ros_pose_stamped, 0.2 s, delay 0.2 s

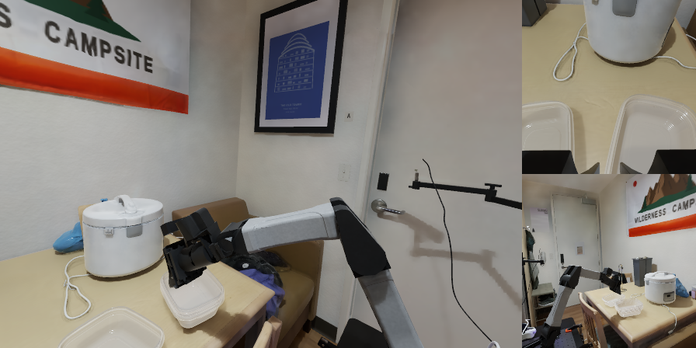R 542 183 140, 83 2 -55, 3 -100 1, 22. Camera 82 480 520, 57 -81 -14, -81 -58 7
pose: {position: {x: 0.5422, y: 0.1834, z: 0.1399}, orientation: {x: -0.881, y: -0.015, z: -0.474, w: 0.004}}
gripper: {position: 0.0222}

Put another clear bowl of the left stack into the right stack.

pose: {position: {x: 0.5448, y: 0.2396, z: 0.1316}, orientation: {x: -0.880, y: -0.081, z: -0.466, w: 0.040}}
